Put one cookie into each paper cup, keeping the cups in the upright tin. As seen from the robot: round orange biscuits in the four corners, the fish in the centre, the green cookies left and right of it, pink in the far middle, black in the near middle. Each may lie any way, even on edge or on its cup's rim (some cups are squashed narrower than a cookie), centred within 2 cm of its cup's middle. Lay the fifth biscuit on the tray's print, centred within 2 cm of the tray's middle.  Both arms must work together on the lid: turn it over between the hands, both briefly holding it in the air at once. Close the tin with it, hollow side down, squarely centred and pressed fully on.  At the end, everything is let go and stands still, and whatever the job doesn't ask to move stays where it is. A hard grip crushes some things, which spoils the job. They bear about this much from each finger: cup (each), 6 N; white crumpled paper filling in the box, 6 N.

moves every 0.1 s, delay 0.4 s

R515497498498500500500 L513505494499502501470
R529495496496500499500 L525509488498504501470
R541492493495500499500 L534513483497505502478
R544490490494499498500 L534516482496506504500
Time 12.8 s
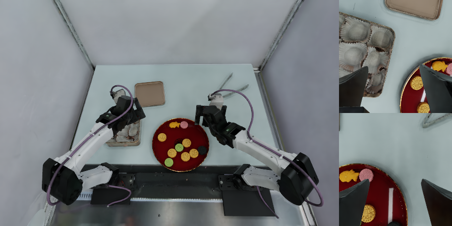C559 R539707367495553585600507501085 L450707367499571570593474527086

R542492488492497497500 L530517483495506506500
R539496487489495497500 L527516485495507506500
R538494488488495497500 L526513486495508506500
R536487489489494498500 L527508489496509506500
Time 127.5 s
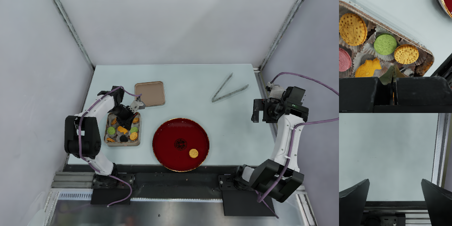C559 R601696356501582557600499499085 L442728357539592497555474420000

L499516498
L499515498
L499515498
L499516498
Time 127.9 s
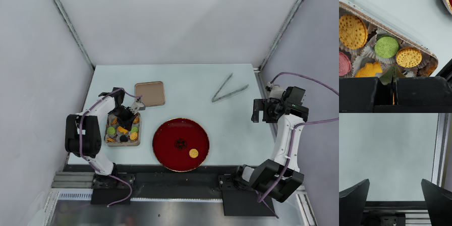C559 R601696356501582557600499499085 L442731357539592497555474420000

L499516497
L499513497
L499510497
L499507498
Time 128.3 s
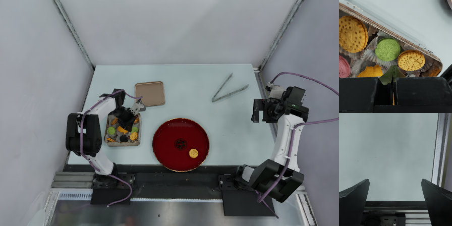C559 R601696356501582557600499499085 L442734357539592497555474420000

L499507497
L499507496
L499506496
L499503498
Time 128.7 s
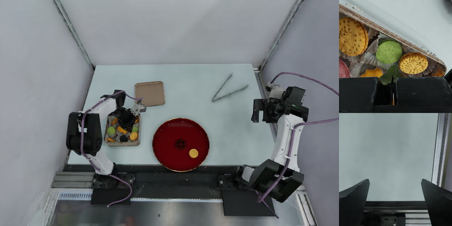C559 R601696356501582557600499499085 L442736358539592497555475420000

hold
hold
hold
hold
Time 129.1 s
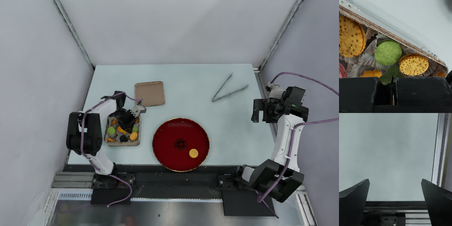C559 R601696356501582557600499499085 L442737357539592497555474421000

hold
L501500499
L502501498
L503500496
L504500495
L505498495
L506497496
L506495497
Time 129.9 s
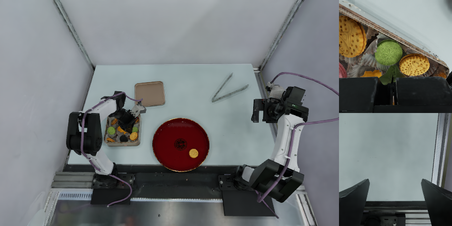C559 R601696356501582557600499499085 L442738356539592496555474421000

L506494498
L506493499
L506493500
L504492503
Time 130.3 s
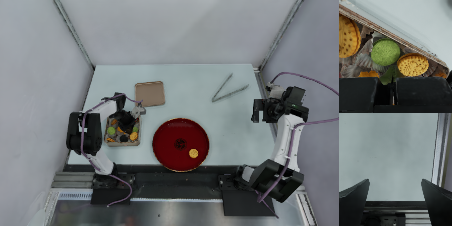C559 R601696356501582557600499499085 L442739355539592495556473422000

L502492505
L500486506
L499480507
L498468509
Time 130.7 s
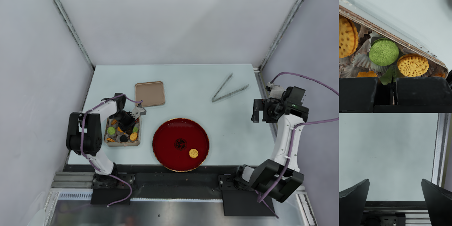C559 R601696356501582557600499499085 L442738354539592495556473422000

L498459508503500500500
L498466505
L498476500
L498488497
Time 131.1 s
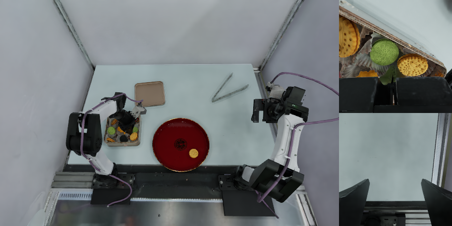C559 R601696356501582557600499499085 L442735356539592497556474421000

L498492498
L498493500
L498493502
L498493503
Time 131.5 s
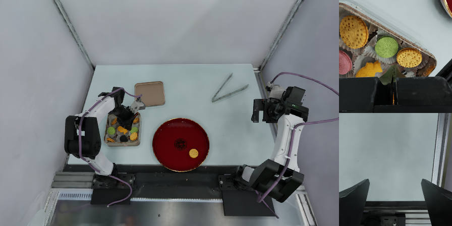C559 R601696356501582557600499499085 L442729357539592498556475421000

L498494504
L499496502
L499498501
hold
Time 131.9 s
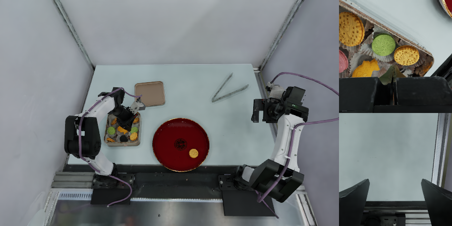C559 R601696356501582557600499499085 L442728357539592497556474421000

hold
hold
L511482497500500500540
L521463494501500500540
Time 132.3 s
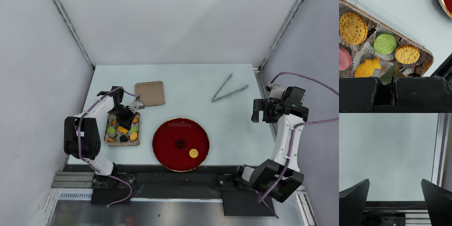C559 R601696356501582557600499499085 L442727357539592498556475421000

L534465489502500501540
L544477482501500501523
L546495476498499502519
L530506481496496503511
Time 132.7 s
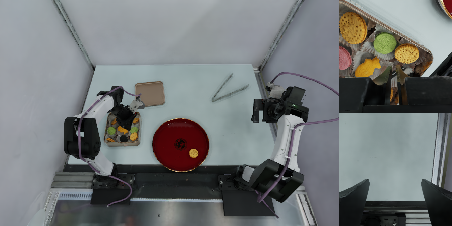C559 R601696356501582557600499499085 L443724357539592499555475420038

L528512484497494504500
L530512487500494505500
L538512487503495505500
L531510491503496504500
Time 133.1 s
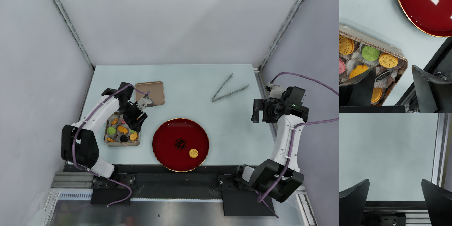C559 R601696356501582557600499499085 L457716352541591499550477416060

L530510493504494504500
L531511494504493504500
L538512492505494504500
L531512492504495503500
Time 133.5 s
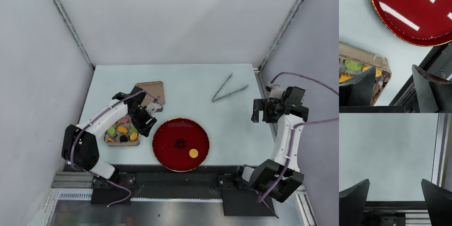C559 R601696356501582557600499499085 L468717346539592498549478416060

L531513494504494504500
L532515495505493504500
L540516493505494505500
L534514495505495504500
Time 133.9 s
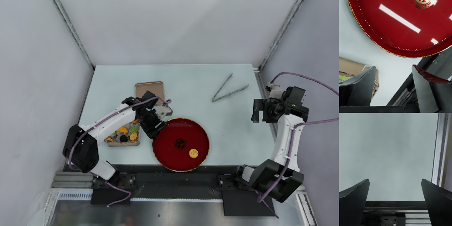C559 R601696356501582557600499499085 L478717342538593502549481415060

L535512499506494503500
L538509501507493502500
L546508499508494502500
L539508499507495501500
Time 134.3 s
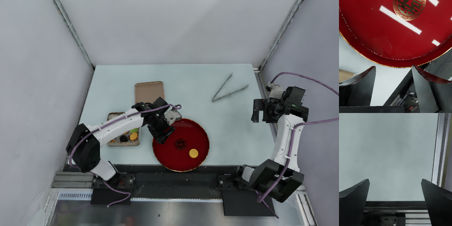C559 R601696356501582557600499499085 L487720337535594503550484415060

L539509498507495502500
L539509499507494502500
L547509497508494502500
L537510496506495501500
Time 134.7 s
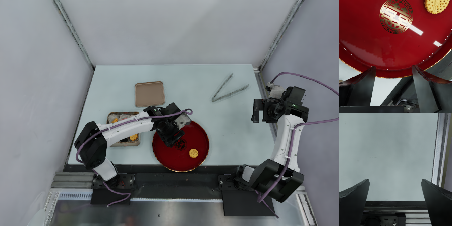C559 R601696356501582557600499499085 L498721334533594506550488414060

L536512495506495501500
L537512497506494501500
L546512496507494501500
L537513495506496502500
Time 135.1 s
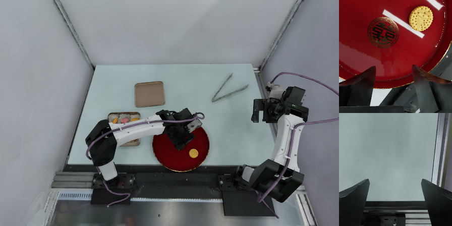C559 R601696356501582557600499499085 L510722330532594509550491414060

L528523495506496502500
L518530499505495502500
L517533502506495501500
L518534503506495501500
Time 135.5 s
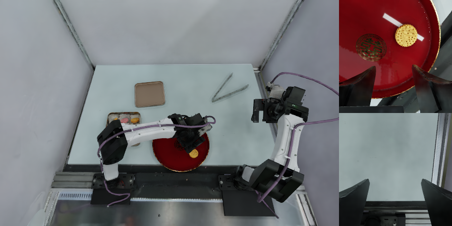C559 R601696356501582557600499499085 L520723328532594512550494414060

L517530501506496500500
L513528501505496500500
L509525502505496500500
L506523503504496500500
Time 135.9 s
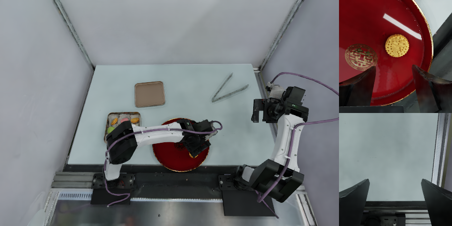C559 R601696356501582557600499499085 L524729327530594513552496414060

L503525503504496501500
L502526502504497501500
L501526502504497501500
L501525502504497501500
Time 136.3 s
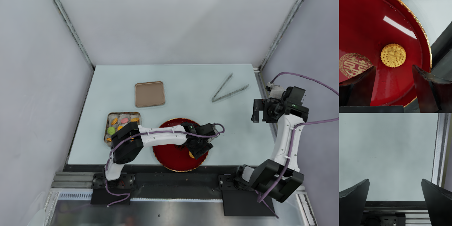C559 R601696356501582557600499499085 L526733327531594514552496415060

L502521502504497501500
L502519502504497502500
L501517502503497502500
L501516502503497502500
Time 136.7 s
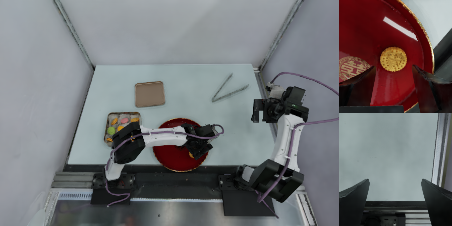C559 R601696356501582557600499499085 L526736327531594515552496415060

L501515502503497502500
L501514502503497501500
L501513501503497501500
L500509500503498501500
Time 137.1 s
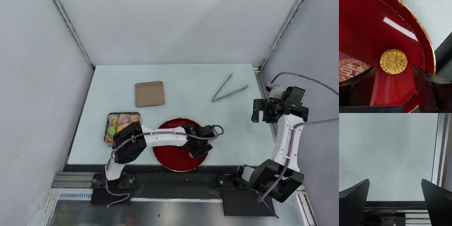C559 R601696356501582557600499499085 L527737327531594515552496415060

L500504500
hold
hold
hold
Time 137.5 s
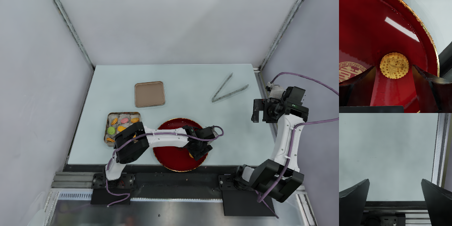C559 R601696356501582557600499499085 L527741327529594518554499416060

hold
hold
L499499500499500500476
L499499500499500500476
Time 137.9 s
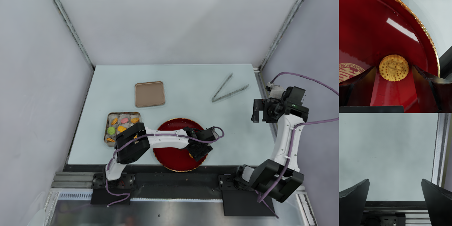C559 R601696356501582557600499499085 L527741327529594519554500416060

L499499500499500500482
L500499499499501500490
L500499499499501500490
L500499499499501500490
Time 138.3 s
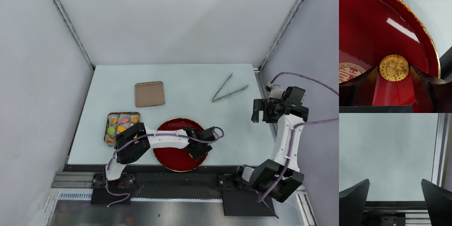C559 R601696356501582557600499499085 L527741327529594519554500416047

L493481505
L486462511
L475460520500500500490
L469460529
L469465533501500496490
L470487526
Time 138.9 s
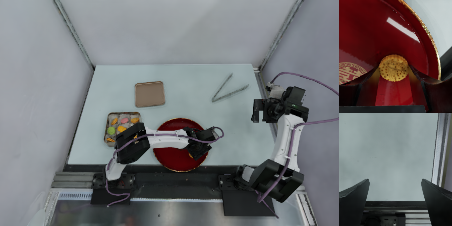C559 R601696356501582557600499499085 L525741327527594518554500416047

L474504517499503500490
L482512511499504500490
L491510509500504498490
L497504511502504496490
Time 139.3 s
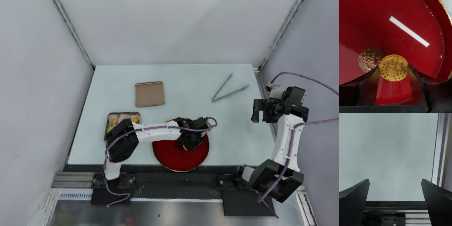C559 R601696356501582557600499499085 L517731337528594520558500418047

L500502511502503495490
L502501509502503495490
L505501507502502495490
L506501506502502495490
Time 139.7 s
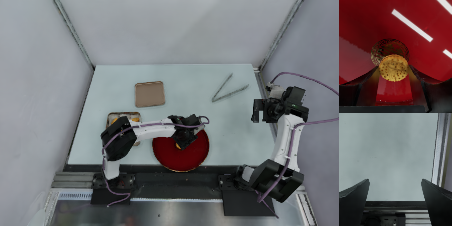C559 R601696356501582557600499499085 L510737339525595517557500418047

L506502505501502496490
L505504505501502496490
L504503504501502497490
L503503504
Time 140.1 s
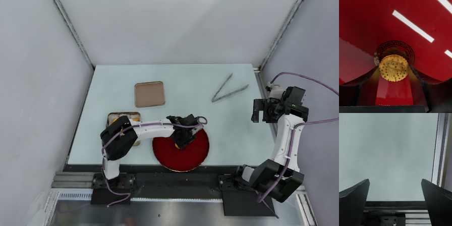C559 R601696356501582557600499499085 L509739340526595518556500417047

L503501504
L503500504
L503500504
L502500504
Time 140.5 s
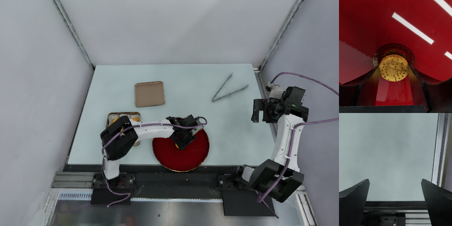C559 R601696356501582557600499499085 L510740340527594518555500417047

L502500503
L501500503
L501501501
hold
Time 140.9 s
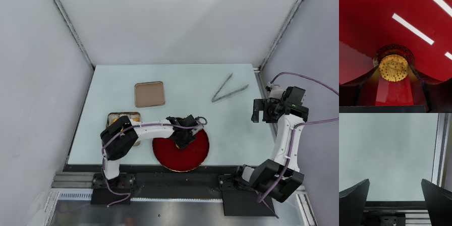C559 R601696356501582557600499499085 L510740341528594519555500416047

hold
hold
hold
L499500499500499501514
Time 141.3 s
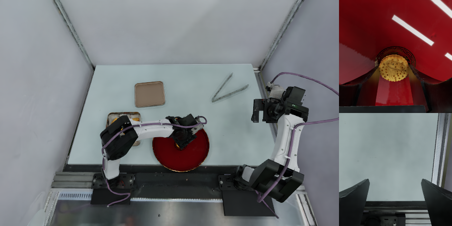C559 R601696356501582557600499499085 L510740341529594519554500416047

L499498499500499500509
L498476501501497500507
L496454503502495499500
L487448513504492498500
L481444524507490495500
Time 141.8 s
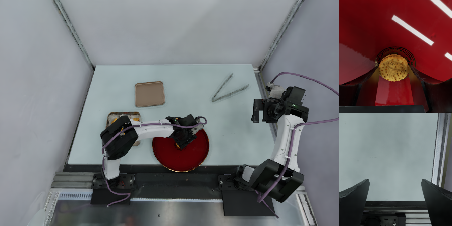C559 R601696356501582557600499499085 L510740341529594518554500416057

L472451532508487495500
L466466536509486497500
L463479535509486498500
L462487534509486499500
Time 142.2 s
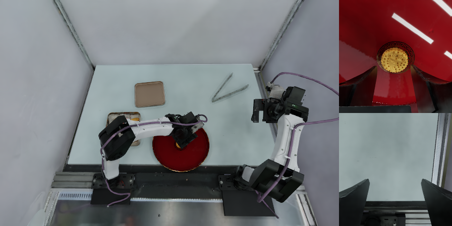C559 R601696356501582557600499499085 L508730344531593521558499418055

L472489525509490499500
L475486530511490497500
L476485532513489495500
L470484538514487495500
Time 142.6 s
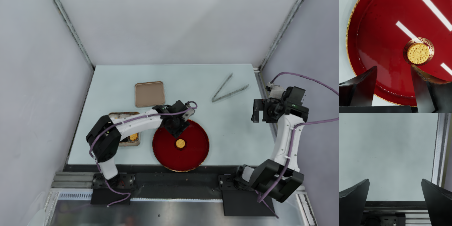C559 R601696356501582557600499499085 L497727354528591529569502428055

L476484533512489496500
L478482534513489496500
L478483535514488495500
L472484537514486495500
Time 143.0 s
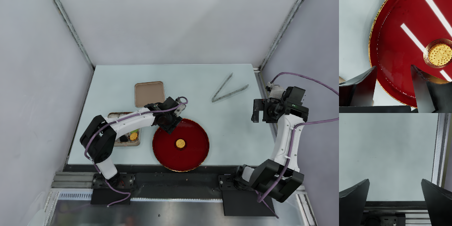C559 R601696356501582557600499499085 L490727361527589536575504435055

L467483542515484495500
L468481543516484495500
L470481541516484495500
L470481541517484495500
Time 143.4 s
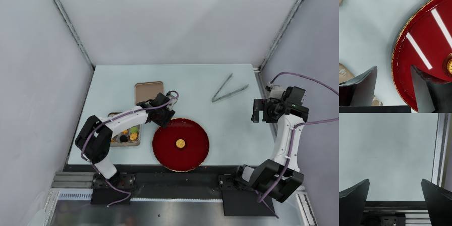C559 R601696356501582557600499499085 L481726371524585546584506446055

L469480542517483495500
L469479542517483495500
L468478543517483495500
L468480543516483495500
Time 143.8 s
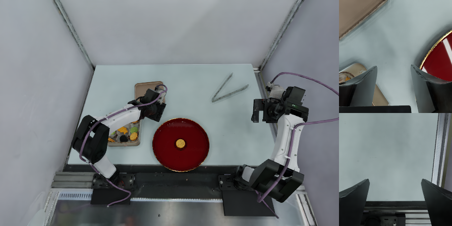C559 R601696356501582557600499499085 L472726381520581556590507457055

L467483543515482495500
L477487533512486496500
L477490532511487496500
L476488534511487496500
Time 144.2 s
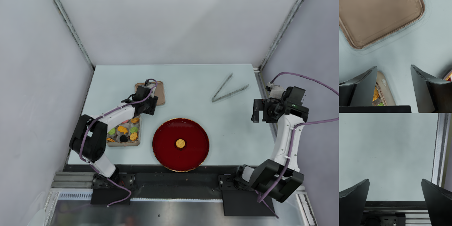C559 R601696356501582557600499499085 L463724392514573567595508471055

L469487540513485495500
L474486535511486496500
L476489537512487496500
L478491539513487495500
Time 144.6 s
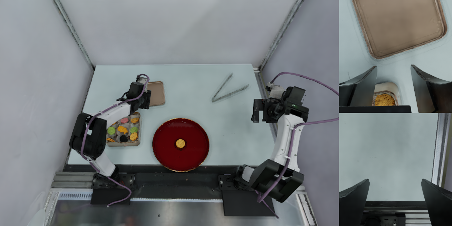C559 R601696356501582557600499499085 L454723401507568573598507484055

L474494544515486495500
L477505537514487495500
L486509530513489496500
L495508522513491497500
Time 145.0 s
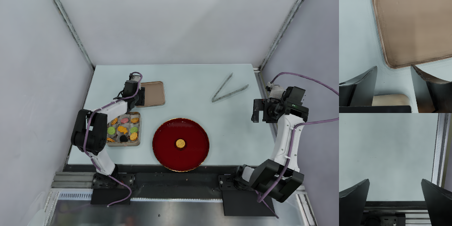C559 R601696356501582557600499499085 L447726407502565576600506493055

L498509516511492497500
L497508512509492498500
L498502511508493498500
L498499510508494498500
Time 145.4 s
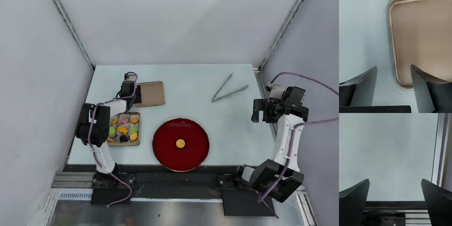C559 R601696356501582557600499499085 L441734415496560580600503502055

L499498508507495498500
L500499507506496499500
L499501506505496499500
L499502506505496499500
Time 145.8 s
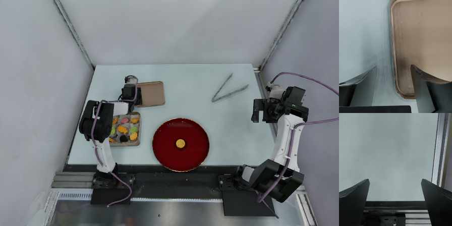C559 R601696356501582557600499499085 L441738416494558581600502505055

L499502505505496499500
L499500505504496499500
L499500503503496499500
L499500502502497499500
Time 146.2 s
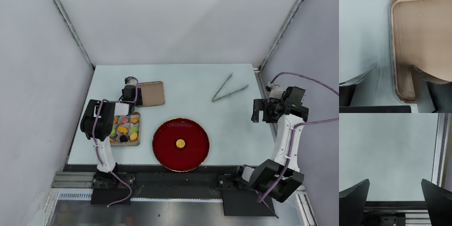C559 R601696356501582557600499499085 L441740416494557582600502506055

L499500501502497500500
L498500501502497500500
L498500500501497500500
L499500500501497500500
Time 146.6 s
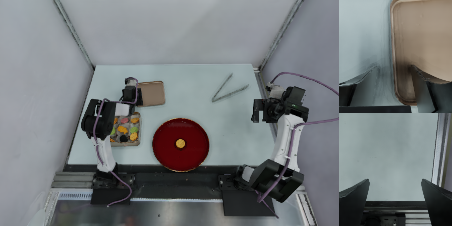C559 R601696356501582557600499499085 L441740417495555583600501506055

hold
hold
hold
hold
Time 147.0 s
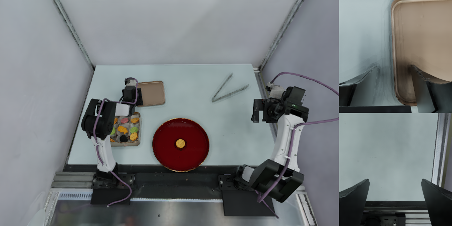C559 R601696356501582557600499499085 L440740418494554584600501507055

hold
hold
hold
R500500500500500500465 L500500500500500500460
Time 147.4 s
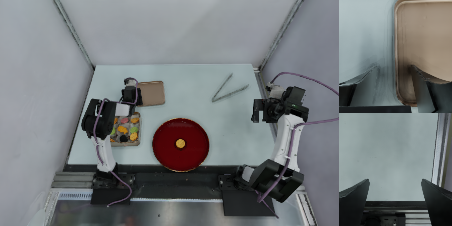C559 R601696356501582557600499499085 L440740418492554584600501510055

R500500500500500500465 L500500500500500500460
R500500500500500500474 L500500500500500500460
L501500500500501500483
L501500500500501500489
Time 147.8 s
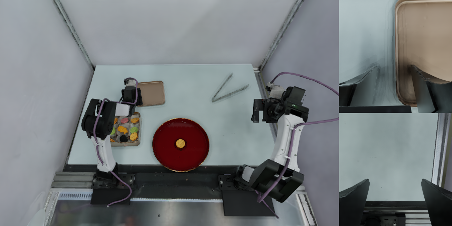C559 R601696356501582557600499499064 L440740418491554584600501510031

hold
hold
hold
L501488498
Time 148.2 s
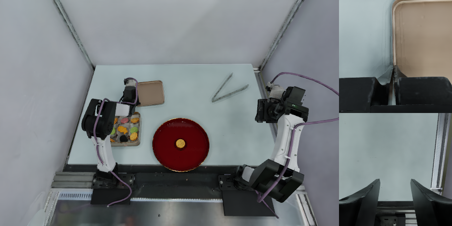C559 R601696356501582557600499499050 L439740418491554584599501510002

L501476496
L502462493500502500499
L502448491501503501499
L503438493504503501499
L507432496510508504499
L510431496515512507499
